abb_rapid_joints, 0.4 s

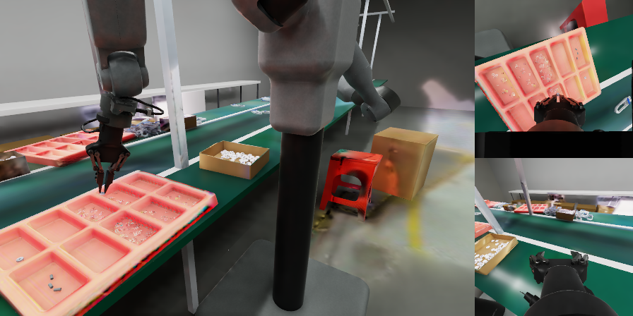R joints 84 -75 -86 116 4 -30 -78, 297 -453 160, 76 30 -58, 36 -93 -1, 89. L joints 95 41 -10 -119 73 -19 19, 322 480 93, 17 24 -95, 33 90 29, 10. Camera -252 745 379, 51 -78 -36, -84 -55 -1
T_ROB_R: MoveAbsJ [83.7,-74.6,-86.0,116.4,3.6,-30.2,-78.4], vmax, fine, tool0;
T_ROB_R: g_MoveTo 89.4;
T_ROB_L: MoveAbsJ [95.0,40.8,-10.2,-118.9,72.8,-19.0,18.7], vmax, fine, tool0;
T_ROB_L: g_MoveTo 10.4;

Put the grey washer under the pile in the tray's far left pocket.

T_ROB_L: MoveAbsJ [94.7,39.5,-5.4,-109.2,78.8,-17.8,8.9], vmax, fine, tool0;
T_ROB_L: g_MoveTo 0.0;
